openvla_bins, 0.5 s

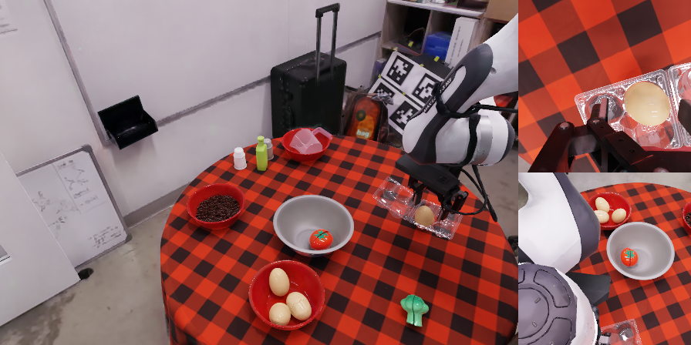R 428 95 879, 5 80 60, -52 -49 70, 63. Camera 718, -5 -78 -62

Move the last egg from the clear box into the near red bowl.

129 134 131 128 128 127 194
